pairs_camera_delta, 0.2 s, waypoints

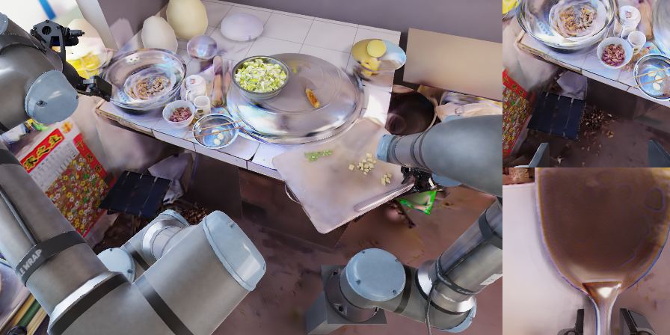R 561 65 1060, 1 57 82, 39 75 -53, 36. L -399 -172 741, 1 11 99, 100 -2 -1, 88. Camera 940, -1 -57 -82

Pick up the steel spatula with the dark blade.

R: position x=+1 y=-4 z=-5 grip=-35
